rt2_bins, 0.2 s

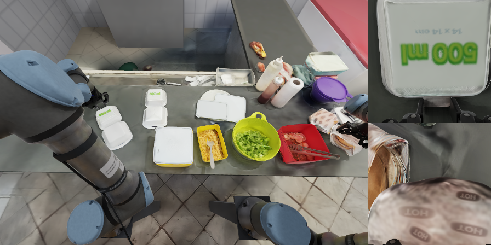R 343 -809 49, 0 0 -100, -72 -69 0, 73. L 554 502 17, 0 0 -100, -56 83 0, 35. Camera 67 1 762, 46 1 -89, 1 -100 0

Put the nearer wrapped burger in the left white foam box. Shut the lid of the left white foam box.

0 128 128 170 128 128 128 44 128 128 133 128 128 128 155
